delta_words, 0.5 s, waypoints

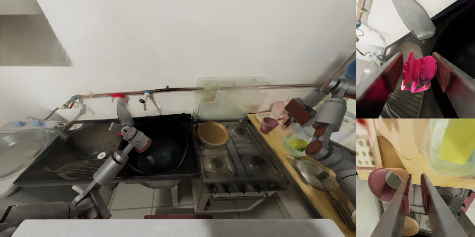R 696 542 554, 4 99 13, 10 13 -99, 12. L -356 565 539, -50 58 65, 80 59 10, 40. Base. Camera 753, 0 66 75, 100 0 0

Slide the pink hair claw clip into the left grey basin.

R right 59 down 12 near 70 tipnear 7 cw 4 tipright 5 open 72 L left 152 down 100 near 25 tipnear 3 ccw 12 tipright 26 close 6 B500500500
